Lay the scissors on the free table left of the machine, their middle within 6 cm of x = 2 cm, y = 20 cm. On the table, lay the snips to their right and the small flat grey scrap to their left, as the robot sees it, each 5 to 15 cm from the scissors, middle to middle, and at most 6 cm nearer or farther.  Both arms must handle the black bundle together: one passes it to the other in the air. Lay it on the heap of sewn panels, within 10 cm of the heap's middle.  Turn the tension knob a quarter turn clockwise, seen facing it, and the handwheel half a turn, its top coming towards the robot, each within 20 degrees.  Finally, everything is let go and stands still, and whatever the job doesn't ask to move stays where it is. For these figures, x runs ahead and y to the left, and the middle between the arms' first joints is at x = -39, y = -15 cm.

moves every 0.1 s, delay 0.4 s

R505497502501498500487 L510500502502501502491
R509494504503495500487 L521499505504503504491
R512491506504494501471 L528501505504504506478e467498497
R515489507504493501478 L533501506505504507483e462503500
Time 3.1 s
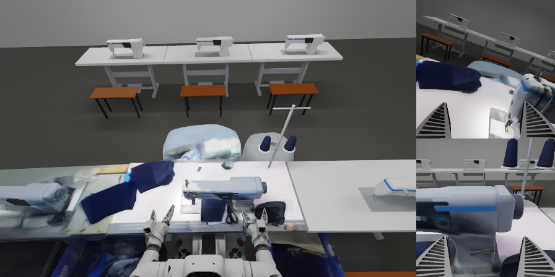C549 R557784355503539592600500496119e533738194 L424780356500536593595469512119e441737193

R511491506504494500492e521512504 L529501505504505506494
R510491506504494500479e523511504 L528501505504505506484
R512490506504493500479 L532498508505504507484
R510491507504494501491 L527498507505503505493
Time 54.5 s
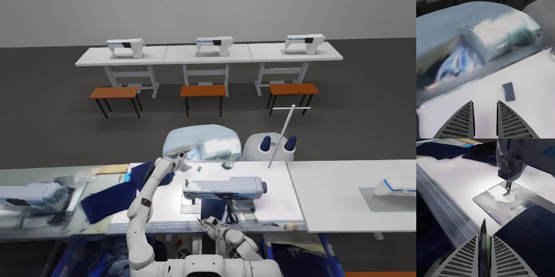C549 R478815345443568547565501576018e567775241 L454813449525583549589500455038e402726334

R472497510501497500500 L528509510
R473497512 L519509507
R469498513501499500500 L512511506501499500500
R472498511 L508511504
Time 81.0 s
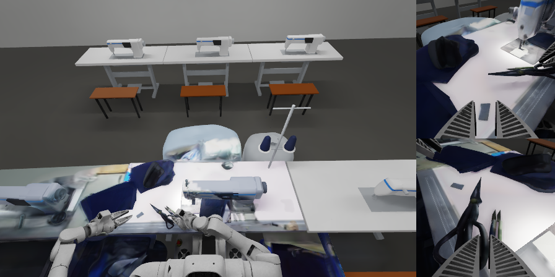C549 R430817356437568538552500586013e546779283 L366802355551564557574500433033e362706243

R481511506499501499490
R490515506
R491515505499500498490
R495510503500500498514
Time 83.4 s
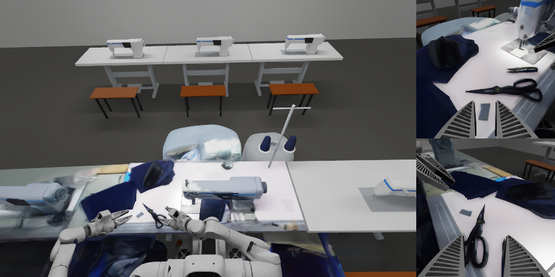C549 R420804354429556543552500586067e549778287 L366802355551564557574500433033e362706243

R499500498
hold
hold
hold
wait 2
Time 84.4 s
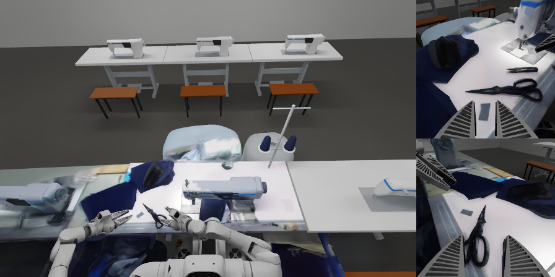C549 R420803354429556542551500586068e551778287 L366802355551564557574500433033e362706243

hold
hold
hold
hold
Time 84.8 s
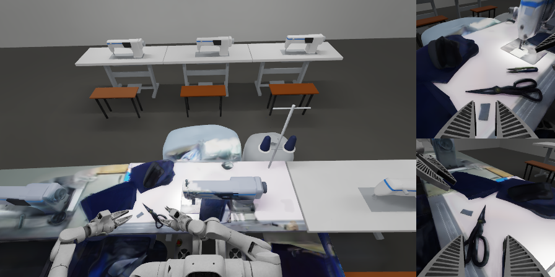C549 R420803354429556542551500586068e551778287 L366802355551564557574500433033e362706243

hold
hold
hold
hold
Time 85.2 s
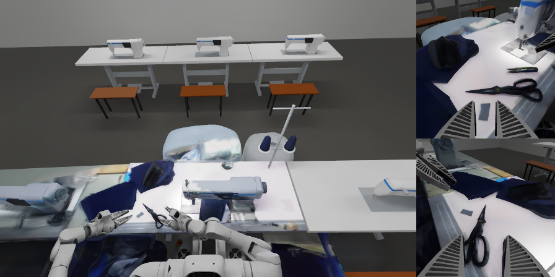C549 R420803354429556542551500586068e551778287 L366802355551564557574500433033e362706243

done
